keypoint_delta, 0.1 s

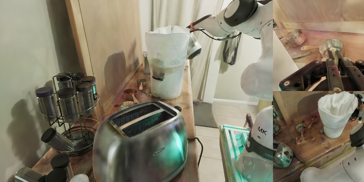R 87 360 1009, -84 33 -43, -32 33 89, 8. Camera 426, -1 43 90, 100 2 0

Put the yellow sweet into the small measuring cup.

R473490494504504497508500482
